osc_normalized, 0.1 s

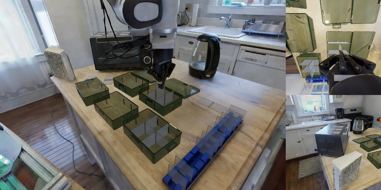R 492 -342 88, 1 0 -100, 94 -33 1, 2. Camera 9 -560 384, 71 45 -54, 52 -85 -4

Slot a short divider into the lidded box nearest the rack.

[-0.001, 0.000, -0.009, 0.000, 0.000, 0.000, 1.00]
